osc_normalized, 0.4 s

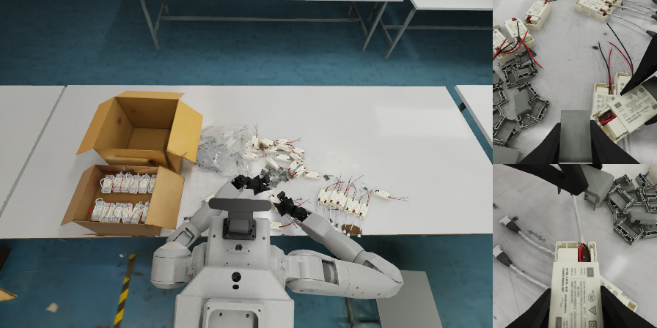R 427 -204 90, 59 50 -63, 65 -76 1, 39. L 498 -147 134, 14 -80 -58, -99 -17 0, 24. Camera -90 -16 1428, 50 0 -87, 3 -100 2

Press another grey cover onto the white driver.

[0.057, 0.039, -0.004, -0.003, -0.003, -0.468, 1.00, -0.005, -0.036, 0.044, -0.001, -0.002, 0.101, 1.00]
